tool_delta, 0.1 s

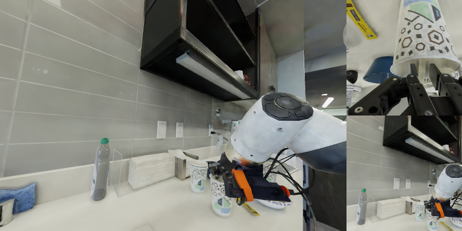R 192 182 446, 1 67 75, -100 0 2, 25. Camera 298, 0 -8 100, 100 -6 0

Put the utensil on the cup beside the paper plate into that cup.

R498500497500501500499
